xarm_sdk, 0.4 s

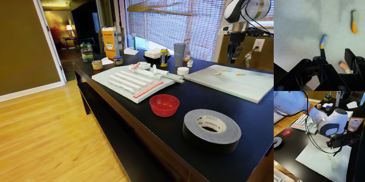R 469 -469 93, -1 -1 -100, -64 77 0, 40. Camera 180 503 337, 71 -53 -46, -62 -78 -6
arm.set_servo_cartesian([469.4, -468.8, 93.1, 179.9, -0.7, -140.2])
arm.set_gripper_position(382)

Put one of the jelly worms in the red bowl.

arm.set_servo_cartesian([480.7, -478.2, 89.7, 179.8, -0.1, -140.4])
